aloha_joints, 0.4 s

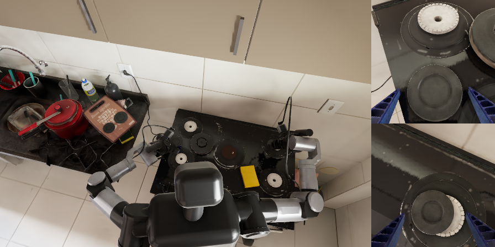R joints -6 -69 -20 -85 -76 75 -108, 401 -543 41, 53 7 -85, 14 -99 0, 87. L joints -53 55 -56 -103 50 37 69, 498 50 2, 55 -55 -63, -71 -71 0, 99. Camera -141 22 1251, 52 -4 -85, -10 -99 -2
[-0.933, 0.968, -0.972, -1.793, 0.869, 0.646, 1.196, 0.95, -0.108, -1.209, -0.356, -1.491, -1.332, 1.309, -1.892, 0.84]

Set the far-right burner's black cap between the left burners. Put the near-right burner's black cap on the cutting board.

[-0.922, 0.955, -0.977, -1.776, 0.854, 0.629, 1.201, 0.96, -0.116, -1.169, -0.310, -1.477, -1.300, 1.267, -1.902, 0.83]
